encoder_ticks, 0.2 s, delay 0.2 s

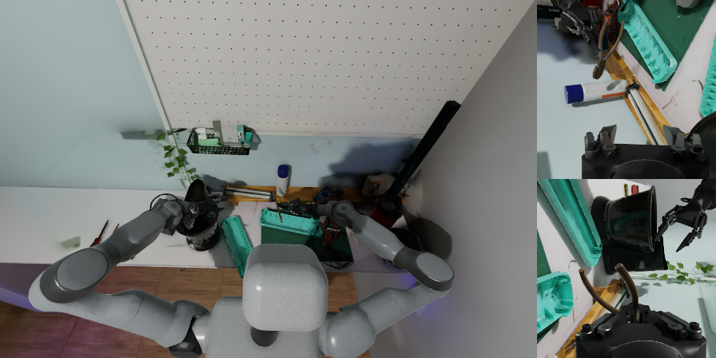R joints 54 25 -97 102 -5 35 1, 529 -51 204, 32 90 -28, 6 27 96, 9. L joints 69 53 -24 -116 -18 -25 -8, 508 191 236, 57 -62 -54, -29 46 -84, 68. Camera -108 0 1118, 66 0 -75, 2 -100 2
2666,2331,949,3210,1995,2441,2065,9,2831,2645,1770,729,1847,1762,1957,68

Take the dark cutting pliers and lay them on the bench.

2707,2330,933,3292,2348,2335,1926,0,3018,2656,1578,770,1669,1794,1970,68
